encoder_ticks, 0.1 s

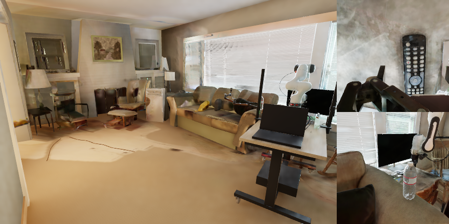R joints -3 39 -2 -133 -24 176 26, 501 -7 101, 7 -4 -100, 10 99 -3, 88. Camera -2720 -219 770, 77 60 -23, 61 -79 0
2019,2490,2031,535,1777,4053,2349,88

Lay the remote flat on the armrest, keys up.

2006,2535,2044,575,1770,4084,2320,88
